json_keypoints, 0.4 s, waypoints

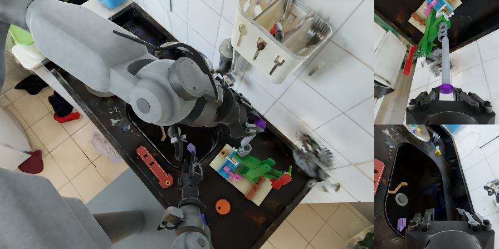R 406 -48 317, 59 65 -48, 67 -7 74, 43. L 538 -143 586, 54 -43 -72, 61 79 -2, 27. Camera 293 -157 1080, 23 25 -94, 73 -68 0
{"right": {"points": [335.2, -125.1, 374.4, 385.0, -45.5, 293.2, 427.7, -49.8, 339.9]}, "left": {"points": [473.0, -90.5, 672.3, 552.4, -124.1, 585.7, 523.8, -161.2, 586.5]}}

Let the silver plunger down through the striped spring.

{"right": {"points": [335.4, -125.2, 374.4, 384.7, -45.5, 292.9, 428.1, -49.8, 340.3]}, "left": {"points": [475.3, -103.6, 671.0, 547.7, -148.7, 586.0, 535.2, -164.3, 586.0]}}
